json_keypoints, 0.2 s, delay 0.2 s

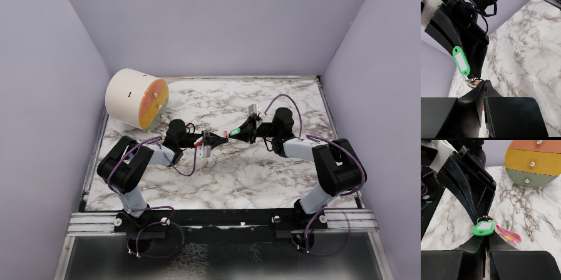R 290 -46 189, 4 100 -1, 100 -4 -2, 2. L 272 -18 174, -7 -100 0, -76 5 -65, 4. Camera -173 44 954, 50 -1 -87, -2 -100 0
{"right": {"points": [285.7, -166.0, 190.1, 279.4, -45.6, 188.9, 301.2, -46.5, 188.5]}, "left": {"points": [280.0, 102.2, 174.4, 262.7, -16.9, 166.4, 280.6, -18.2, 181.8]}}

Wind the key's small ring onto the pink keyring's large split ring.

{"right": {"points": [286.2, -166.3, 190.1, 280.7, -46.0, 188.9, 300.7, -46.7, 188.5]}, "left": {"points": [282.5, 99.0, 163.8, 270.3, -20.4, 154.1, 279.5, -21.1, 171.9]}}
